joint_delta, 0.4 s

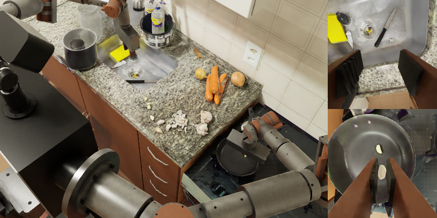R joints -4 50 -20 -88 70 55 61, 526 -339 175, 34 6 -94, 17 -99 0, 10. L joints -146 -53 159 -93 -62 86 -51, 541 342 235, 6 -1 -100, -22 -98 0, 46. Camera -138 -552 1285, 42 42 -80, 71 -71 0

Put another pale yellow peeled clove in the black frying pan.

R480501496510485480501492 L500500500500500500500501
